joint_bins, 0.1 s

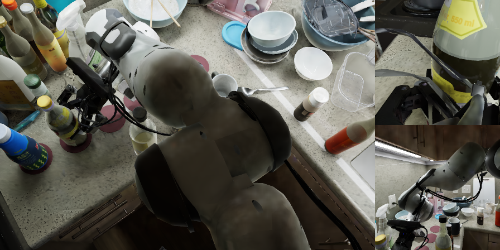R joints 28 49 -5 -84 64 90 42, 456 461 93, -65 67 -37, 71 70 1, 68. Camera 156 201 853, 37 -8 -92, -4 -100 7

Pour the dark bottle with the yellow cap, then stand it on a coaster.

128 128 128 128 128 128 128 80
